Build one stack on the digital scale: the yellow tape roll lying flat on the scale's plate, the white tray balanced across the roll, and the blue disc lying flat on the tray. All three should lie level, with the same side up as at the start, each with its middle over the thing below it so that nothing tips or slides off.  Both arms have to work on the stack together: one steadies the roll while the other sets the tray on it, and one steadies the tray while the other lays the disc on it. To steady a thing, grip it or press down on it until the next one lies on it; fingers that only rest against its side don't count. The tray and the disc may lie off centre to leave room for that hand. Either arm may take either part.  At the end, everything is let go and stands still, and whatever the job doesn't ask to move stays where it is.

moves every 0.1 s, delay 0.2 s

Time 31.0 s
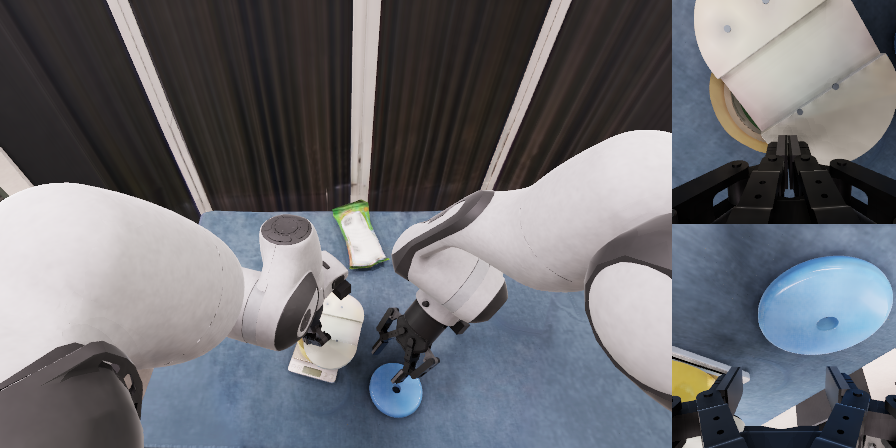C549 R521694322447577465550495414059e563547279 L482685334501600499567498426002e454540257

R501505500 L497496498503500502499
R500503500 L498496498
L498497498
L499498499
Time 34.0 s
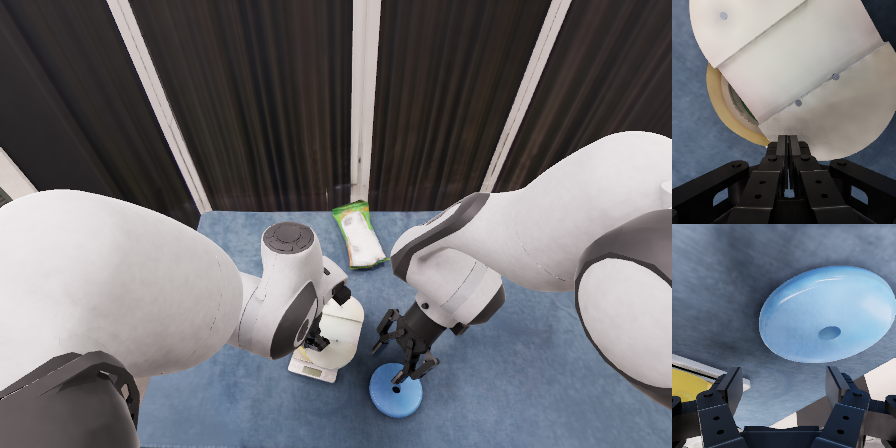C549 R521696323448578465551495414059e562548280 L482686332499600500567501426002e454540257

L500506503e497499493
L500506503e496498492
L501505502e496498491
L501505502e495498490
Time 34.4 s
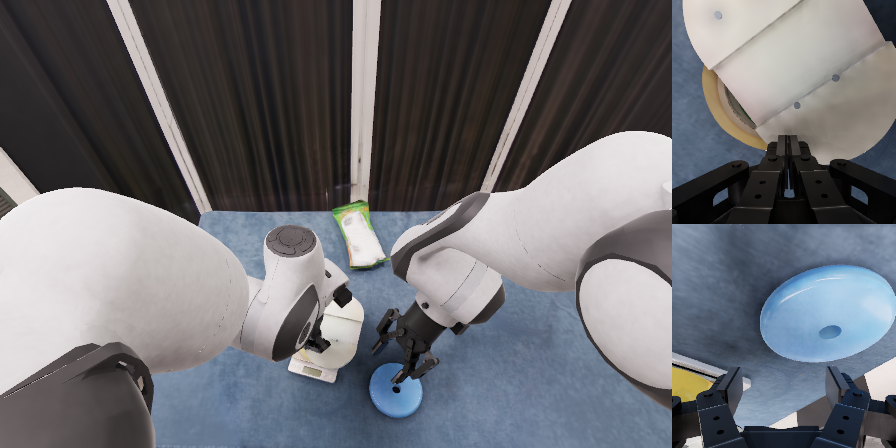C549 R521696323448578465551495414059e562548280 L482687332498600500567501425002e455541258

L501505501e494498490
R502506499 L500504500
R503512499 L500503499499498498499
R503516500 L500502499499498497499
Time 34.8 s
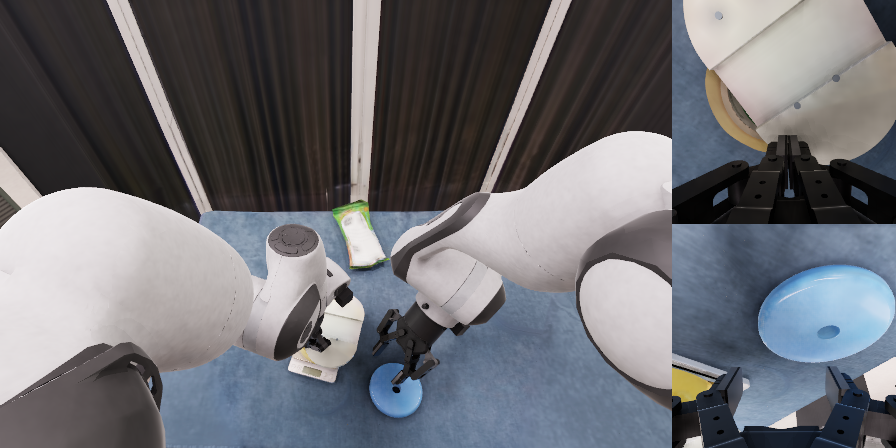C549 R522696322448578465551495414059e562548280 L482687333498600501566502425002e456541258

R503520501 L500502498499498497499
R502522503 L500502498499498497499
R502523504 L500503498
R501521504 L500504498
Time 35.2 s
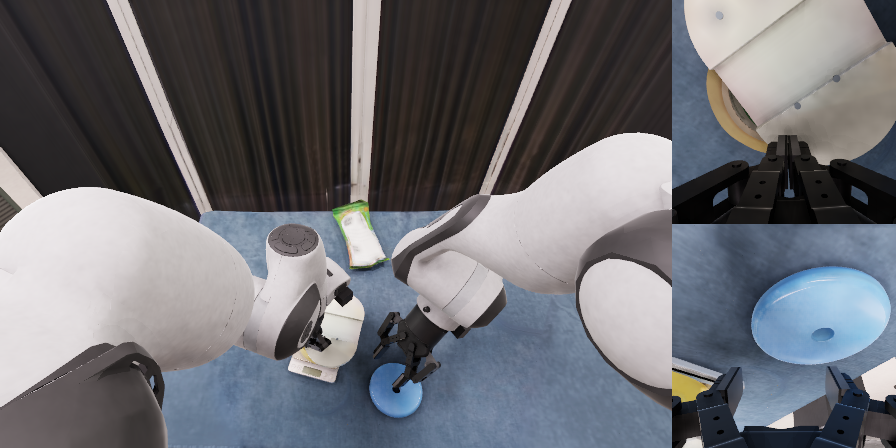C549 R522697321447577465551496414059e562548281 L482687333498600501567502426002e456541258

R500518505 L500505498
R499516506 L500506498
R499514507 L500506497
R499513507 L500507497e499500502
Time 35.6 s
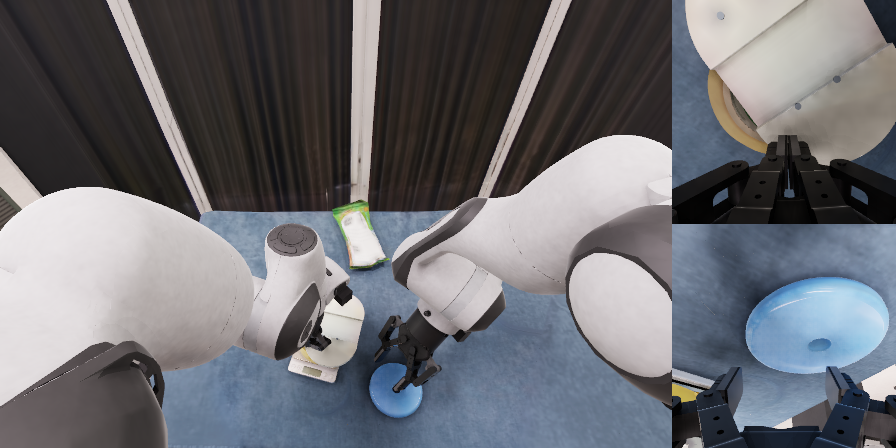C549 R523699320448577464551495414059e562549282 L482687333498600501567502426002e456541258

R499512506 L500507497
R498510505 L500505497e498500502
R498506504 L500503496498499498499e497500502
R498502502 L500502496498499498499
